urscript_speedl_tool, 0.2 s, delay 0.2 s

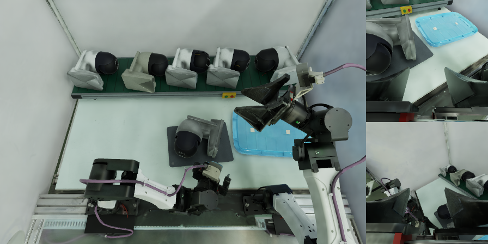R 147 487 351, -86 -25 44, 36 32 88, 86. L 110 855 286, 51 21 84, 86 -9 -50, 86. Camera 951, -2 86 51, 100 2 0

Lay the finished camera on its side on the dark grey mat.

halt
